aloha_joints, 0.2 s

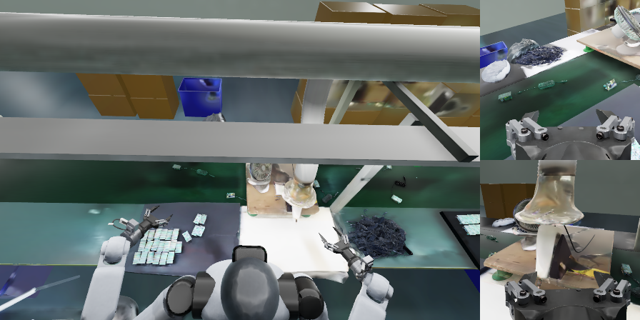R joints -110 65 98 117 41 -22 -65, 297 -448 152, 90 36 -27, 37 -93 1, 90. L joints 134 -39 -108 -122 -57 26 37, 382 417 188, 80 -35 -49, -47 -87 -13, 90. Camera -62 37 1155, 64 -2 -77, 0 -100 2
[2.340, -0.683, -1.889, -2.132, -0.993, 0.457, 0.653, 1.00, -1.923, 1.143, 1.703, 2.046, 0.723, -0.376, -1.141, 1.00]

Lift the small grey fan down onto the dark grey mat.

[2.337, -0.522, -1.833, -2.109, -1.052, 0.365, 0.523, 1.00, -1.923, 1.143, 1.703, 2.046, 0.723, -0.376, -1.141, 1.00]
